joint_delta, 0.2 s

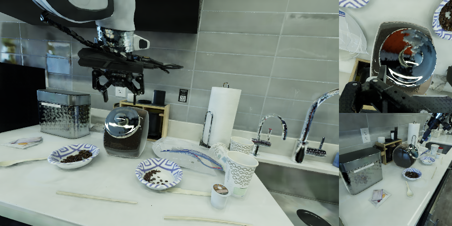R joints 17 -10 -11 -134 20 145 -49, 563 97 233, 33 27 -90, -65 76 0, 88. Camera 267 -280 301, 84 51 -18, 54 -84 11

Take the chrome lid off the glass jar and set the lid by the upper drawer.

R496523524481481561597492
